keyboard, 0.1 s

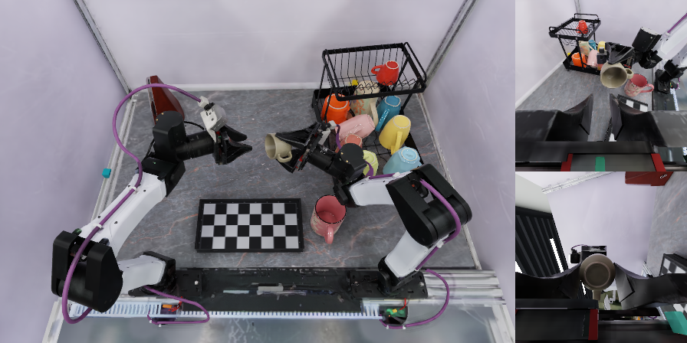R 31 682 477, -85 -17 50, -26 96 -11, 66. L -53 662 470, 93 12 36, 36 -2 -93, 33. Camera 942, -3 87 50, 100 3 0

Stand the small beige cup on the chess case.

R> s1 x41 L> d2 f2 w1 k3 q2 l1
